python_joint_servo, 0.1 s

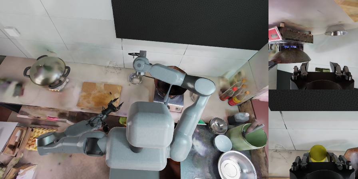R joints 59 67 -73 91 161 -15 74, 631 -19 475, 69 -2 -73, -2 -100 1, 47. L joints 65 -17 18 -114 137 26 8, 411 152 187, 76 -63 -17, 64 77 0, 61. Camera -96 8 1368, 47 2 -88, 5 -100 0
right.servo_j([1.028, 1.171, -1.279, 1.596, 2.812, -0.261, 1.290])
right.gripper.move(0.047)
left.servo_j([1.126, -0.291, 0.323, -1.994, 2.396, 0.450, 0.131])
left.gripper.move(0.061)

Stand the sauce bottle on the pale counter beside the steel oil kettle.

right.servo_j([1.018, 1.149, -1.260, 1.586, 2.802, -0.288, 1.300])
right.gripper.move(0.002)
left.gripper.move(0.062)
